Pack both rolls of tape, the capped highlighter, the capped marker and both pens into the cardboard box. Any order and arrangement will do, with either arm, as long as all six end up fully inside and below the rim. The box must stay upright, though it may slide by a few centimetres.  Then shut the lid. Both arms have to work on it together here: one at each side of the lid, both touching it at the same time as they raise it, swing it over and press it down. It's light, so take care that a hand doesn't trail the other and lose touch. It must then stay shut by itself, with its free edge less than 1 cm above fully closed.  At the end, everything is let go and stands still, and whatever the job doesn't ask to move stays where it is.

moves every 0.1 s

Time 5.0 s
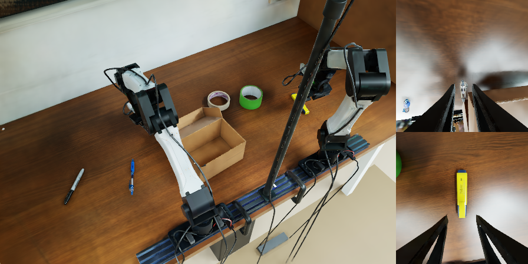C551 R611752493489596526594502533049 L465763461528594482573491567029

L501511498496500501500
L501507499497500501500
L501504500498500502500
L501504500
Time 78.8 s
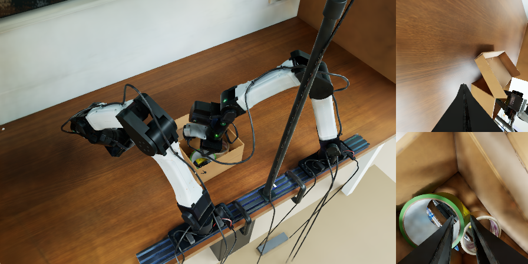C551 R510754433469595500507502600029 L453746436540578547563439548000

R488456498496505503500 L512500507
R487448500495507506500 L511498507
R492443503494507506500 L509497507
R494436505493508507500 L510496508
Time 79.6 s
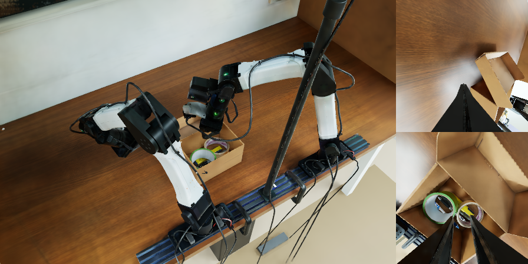C551 R511737440473596498522508597029 L457750438541579546562439550000

R500461534492507508472 L510491509
R500463534492505509471 L510491509
R500466531493504509491 L510491508
R500469532493503509500 L510491508
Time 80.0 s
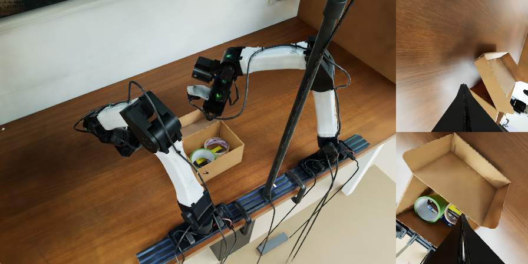C551 R514734453472596494532515594000 L460751440541579546561439550000

R501472533493503509500 L509491508
R500475528494503508500 L508490508502500501500
R500479529493503507500 L509491508
R500483531492504507500 L509492509503499502500
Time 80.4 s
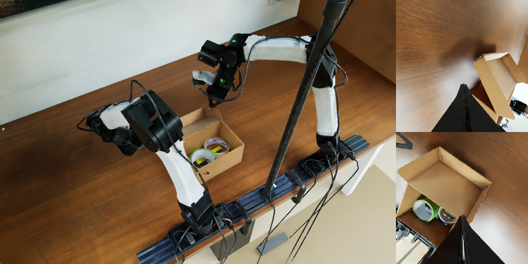C551 R517730465468594491538521590000 L461752441541579546561439550000

R498487525493503506500 L508491507503500502500
R500492527493504505500 L509491506
R500492530492504506500 L508491508503500501500
R498491521494502506500 L508491507503500501500
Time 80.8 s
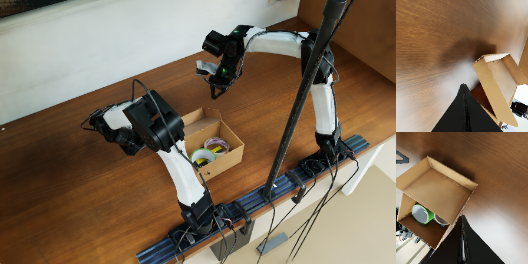C551 R519730476466593488545528585000 L463754443540579546561439551000

R499496523494504506500 L508491507
R498499523493505507500 L508491507503500501500
R497507524491506507500 L509491508503500502500
R498512525491508508500 L510491508503500501500
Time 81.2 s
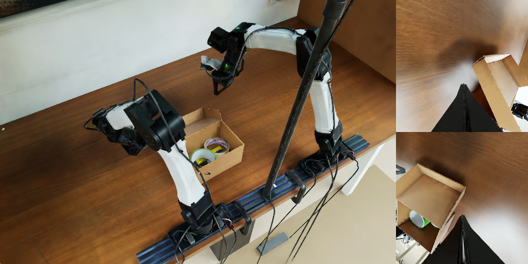C551 R521735485463592485552534579000 L464755444540579546561439551000

R495515516491508508500 L509491508503500501500
R496518506490508508500 L508491507503499501500
R498523497488509506500 L508491507503499501500
R499524494487510505500 L508491507
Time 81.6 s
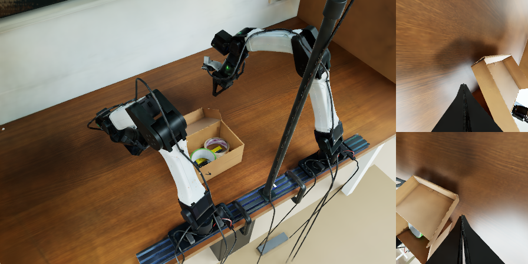C551 R520742489455588484555541572000 L466756445540579547560439552000

R499521493487511505500 L507490507503500501500
R499517492487511505500 L507490506503500501500
R499510492489508504500 L506490506503500502500
R499508492489508504500 L506489506503500502500
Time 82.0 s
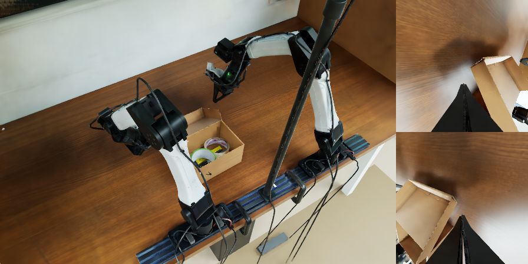C551 R521748488451585482560548564000 L467757445539579547559439553000

R497506494490508505500 L506489505503500502500
R498506494491508505500 L505489504503501502500
R498504494490509505500 L505490504
R499503493490509506500 L504490505503501502500
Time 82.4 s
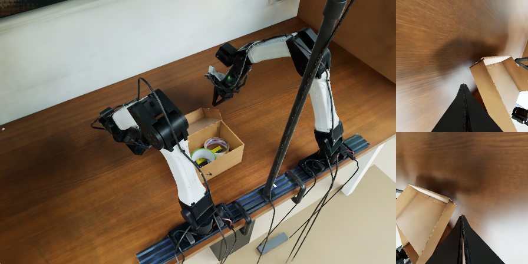C551 R520753488446582482563554556000 L468757446539579547559439553000

R499499494491508505500 L504490505502500502500
R499498494492507505500 L505490505
R496496496494506506500 L505491505
R497494496494505505500 L504491504503501502500
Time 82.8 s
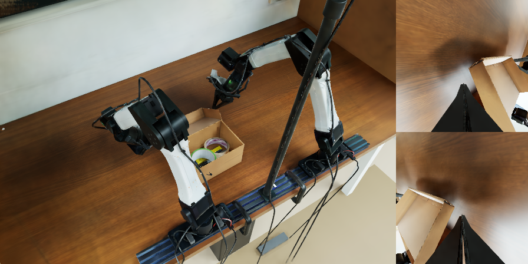C551 R520756486443580481565558549000 L468757446539579547559439553000

R498491496495503504500 L503490504503501502500
R498489498497502504500 L503490504503501502500
R498489499498501504500 L503489504503501502500
R498488499498500504500 L503490503503501502500
